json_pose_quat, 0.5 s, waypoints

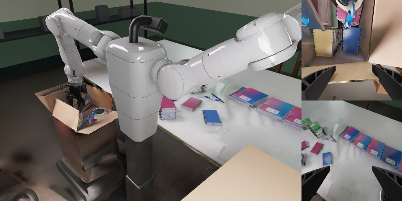R 459 -369 449, 50 31 -81, 52 -85 0, 89. L -80 552 -5, -18 -3 -98, 12 -99 0, 90. Camera -534 -645 779, 58 63 -52, 74 -68 0
{"right": {"position": [0.459, -0.369, 0.449], "rotation": [0.083, -0.915, -0.258, -0.299], "gripper": 0.089}, "left": {"position": [-0.080, 0.552, -0.005], "rotation": [0.007, 0.994, 0.060, -0.091], "gripper": 0.090}}

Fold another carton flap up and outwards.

{"right": {"position": [0.458, -0.369, 0.449], "rotation": [0.084, -0.915, -0.260, -0.297], "gripper": 0.090}, "left": {"position": [-0.112, 0.547, 0.006], "rotation": [0.009, 0.991, 0.063, -0.118]}}
